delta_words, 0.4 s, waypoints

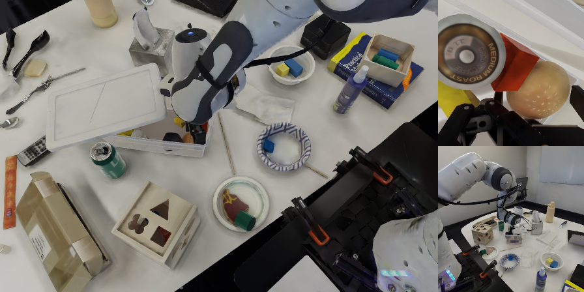R -75 813 440, -4 98 -20, 37 -18 -91, 75. Camera 830, 0 89 46, 100 0 0

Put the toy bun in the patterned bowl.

R left 4 down 5 away 2 tipaway 0 close 1
